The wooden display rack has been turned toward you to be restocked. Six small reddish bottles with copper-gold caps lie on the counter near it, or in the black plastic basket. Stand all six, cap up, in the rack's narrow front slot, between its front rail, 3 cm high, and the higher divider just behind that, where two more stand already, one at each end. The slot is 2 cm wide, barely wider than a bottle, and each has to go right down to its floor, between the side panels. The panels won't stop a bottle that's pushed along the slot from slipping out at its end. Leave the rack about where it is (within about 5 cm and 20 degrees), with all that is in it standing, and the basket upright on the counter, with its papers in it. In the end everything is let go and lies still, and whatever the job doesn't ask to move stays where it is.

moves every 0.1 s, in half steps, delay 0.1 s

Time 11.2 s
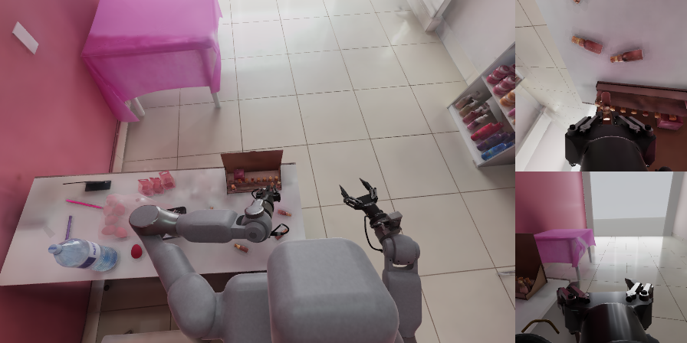C565 R587729348469528591595502532088e608739195 L513741348519567572403522506014e410701299

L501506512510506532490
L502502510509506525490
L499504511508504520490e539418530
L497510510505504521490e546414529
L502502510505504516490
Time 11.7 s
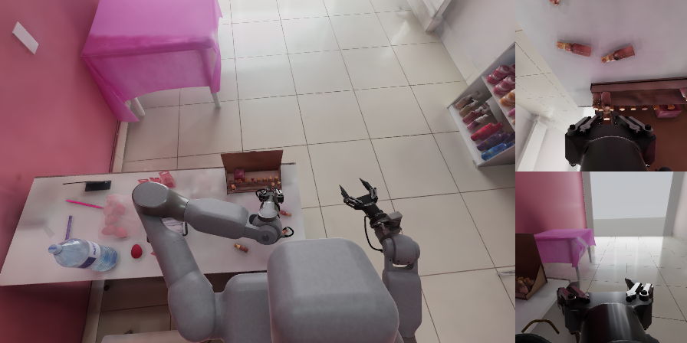C565 R587729348469528591595502532088e608739195 L513742349509566575401501510014e418679309

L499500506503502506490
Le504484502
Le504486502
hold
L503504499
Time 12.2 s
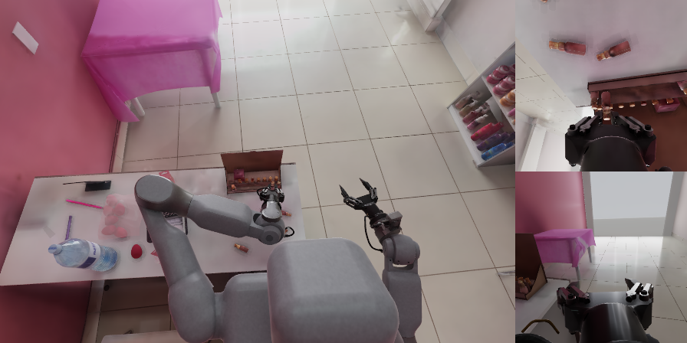C565 R587729348469528591595502532088e608739195 L513742350507565576401498511014e421672311

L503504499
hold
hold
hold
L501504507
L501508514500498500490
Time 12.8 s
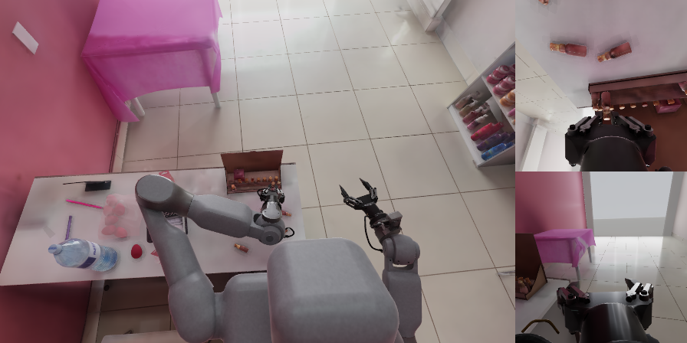C565 R587729348469528591595502532088e608739195 L513743350508565576401498511014e422671311

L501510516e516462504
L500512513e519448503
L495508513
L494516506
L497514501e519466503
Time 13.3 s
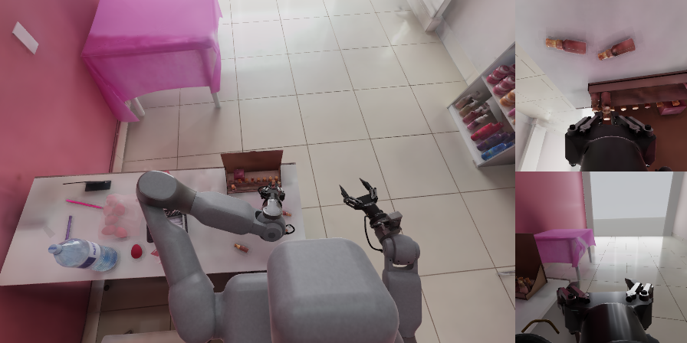C565 R587729348469528591595502532088e608739195 L513746353507565576401498511014e425665312

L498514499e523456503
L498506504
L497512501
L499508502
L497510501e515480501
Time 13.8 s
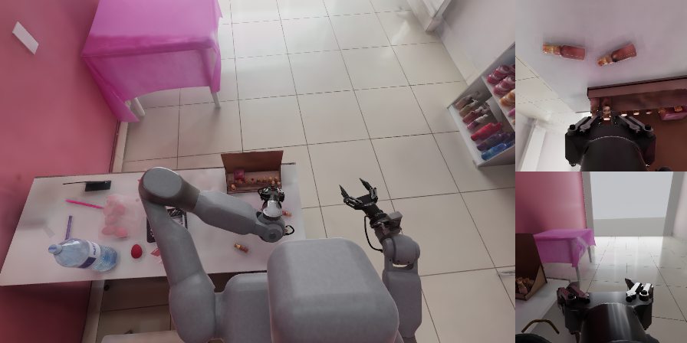C565 R587729348469528591595502532088e608739195 L513749353507565575401498511014e428661312

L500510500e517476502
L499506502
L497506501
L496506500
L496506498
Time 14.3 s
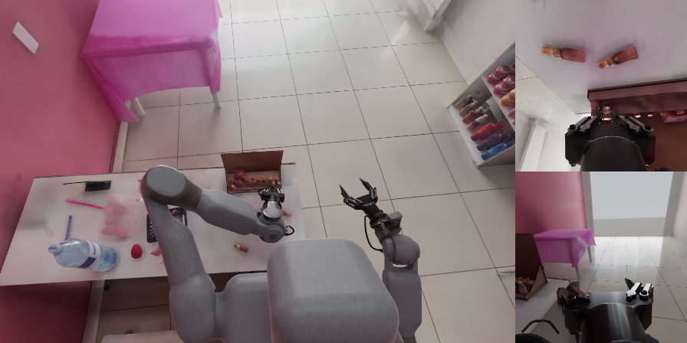C565 R587729348469528591595502532088e608739195 L514750353507565576401499511014e430659313

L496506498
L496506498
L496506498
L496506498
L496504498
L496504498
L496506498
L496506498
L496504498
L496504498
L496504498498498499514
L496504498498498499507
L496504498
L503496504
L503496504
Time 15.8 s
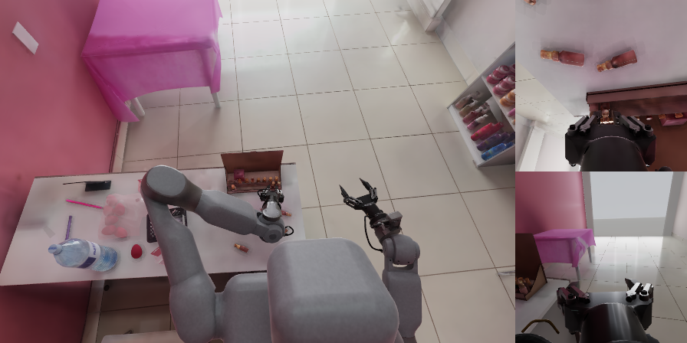C565 R587729348469528591595502532088e608739195 L513750353507565575400499510021e428658311

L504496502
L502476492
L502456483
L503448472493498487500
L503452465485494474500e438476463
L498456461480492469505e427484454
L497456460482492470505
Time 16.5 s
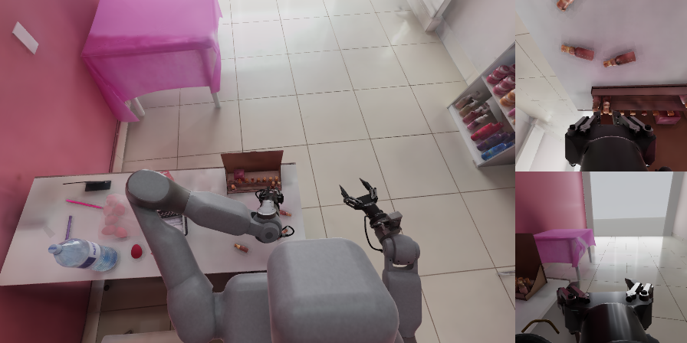C565 R587729348469528591595502532088e608739195 L512740344515573567402517503023e417657304

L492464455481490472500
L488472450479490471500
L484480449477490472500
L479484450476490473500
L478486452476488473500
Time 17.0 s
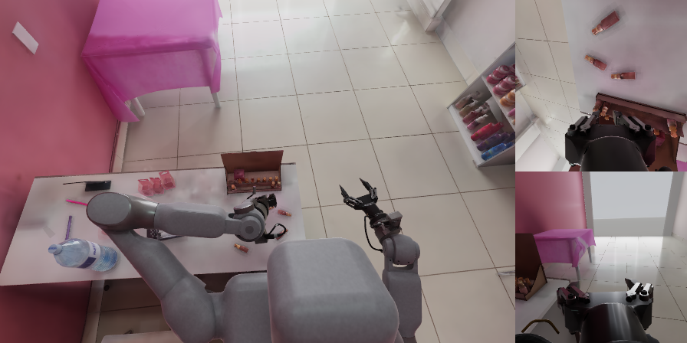C565 R587729348469528591595502532088e608739195 L508735332528580553409540487025e398662288

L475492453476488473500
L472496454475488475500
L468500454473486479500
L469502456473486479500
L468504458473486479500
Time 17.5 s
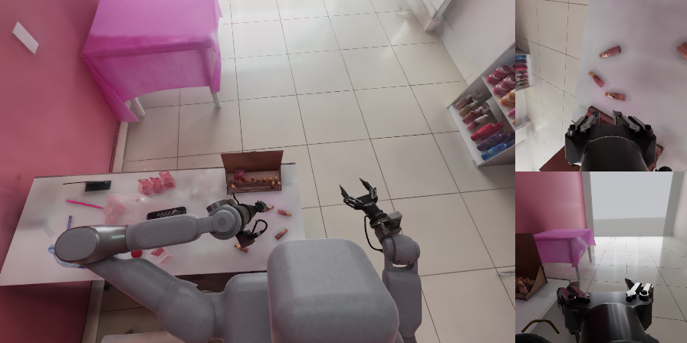C565 R587729348469528591595502532088e608739195 L500735319540584536422552464025e384669268

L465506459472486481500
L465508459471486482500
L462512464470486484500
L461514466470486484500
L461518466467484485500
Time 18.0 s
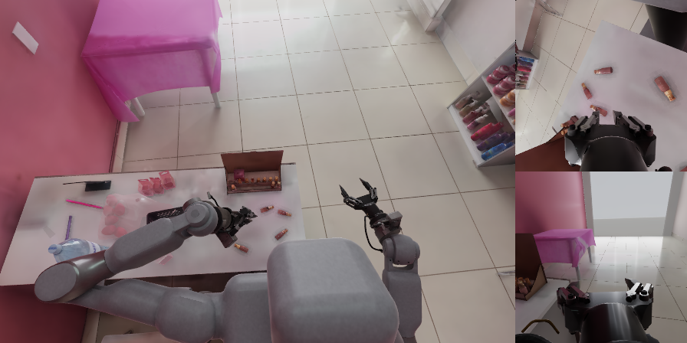C565 R587729348469528591595502532088e608739195 L492738310549585520435551444025e377674249

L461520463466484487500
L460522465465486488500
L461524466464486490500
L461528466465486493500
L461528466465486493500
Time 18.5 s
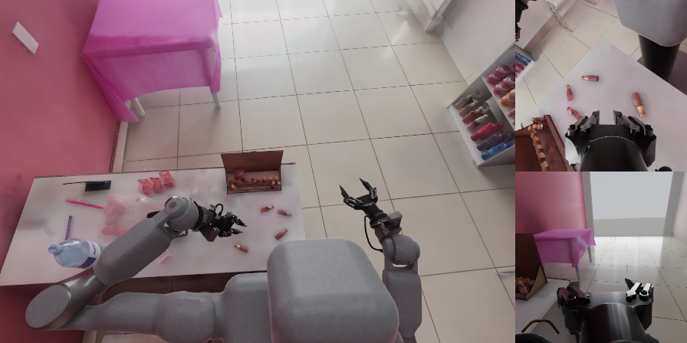C565 R587729348469528591595502532088e608739195 L483743300557582500448536422025e376676237

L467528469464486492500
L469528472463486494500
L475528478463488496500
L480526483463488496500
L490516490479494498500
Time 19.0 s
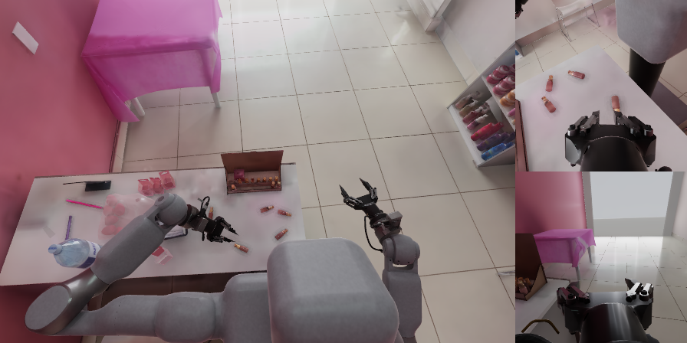C565 R587729348469528591595502532088e608739195 L476750293562576481460510409025e376677235

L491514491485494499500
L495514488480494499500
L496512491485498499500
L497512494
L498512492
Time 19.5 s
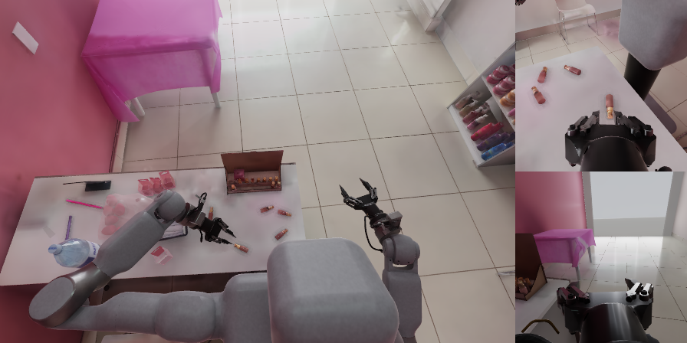C565 R587729348469528591595502532088e608739195 L474753291564573475462501407025e376677238

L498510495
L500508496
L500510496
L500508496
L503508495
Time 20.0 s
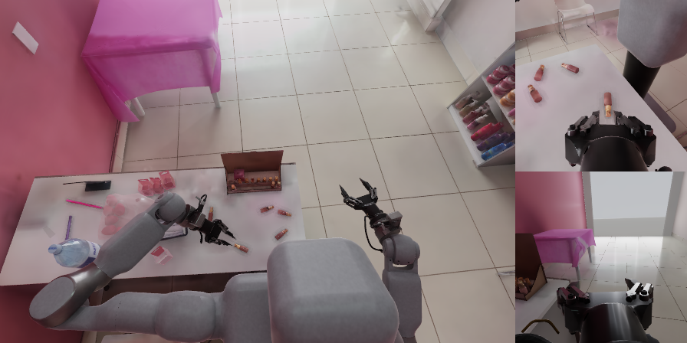C565 R587729348469528591595502532088e608739195 L474755290564573475462501407025e376677238

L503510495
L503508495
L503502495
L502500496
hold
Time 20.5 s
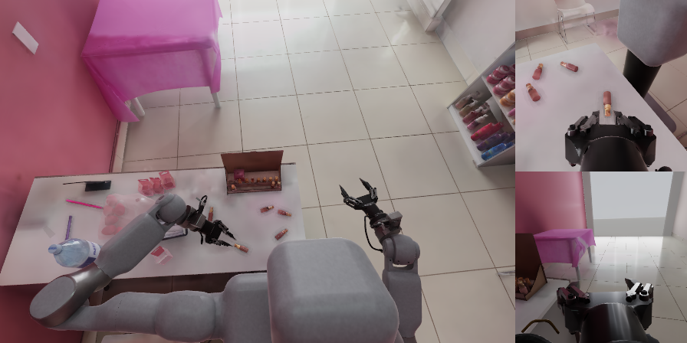C565 R587729348469528591595502532088e608739195 L474756290564573475463501407025e376677238

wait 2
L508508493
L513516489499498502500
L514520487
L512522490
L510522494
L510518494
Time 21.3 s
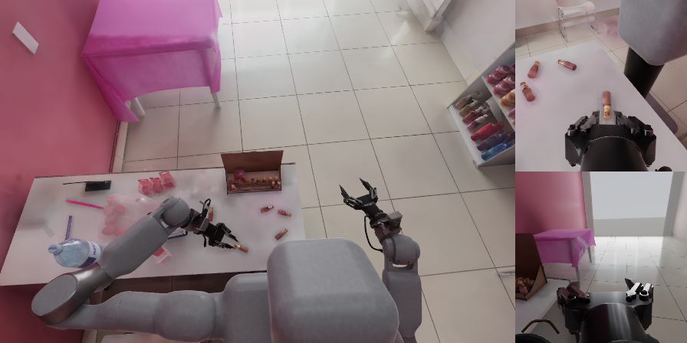C565 R587729348469528591595502532088e608739195 L477761288563573476464500407025e376678239

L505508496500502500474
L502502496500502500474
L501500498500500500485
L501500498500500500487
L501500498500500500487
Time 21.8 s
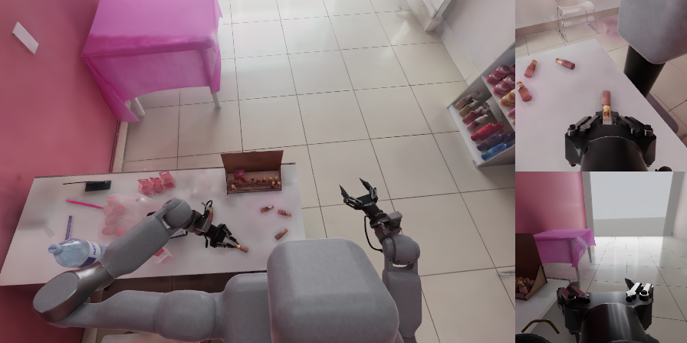C565 R587729348469528591595502532088e608739195 L478762288563573475463500407014e376678239

L500500500500500500487
L495488502
L488476505
L488464510
L492460511
L496476507
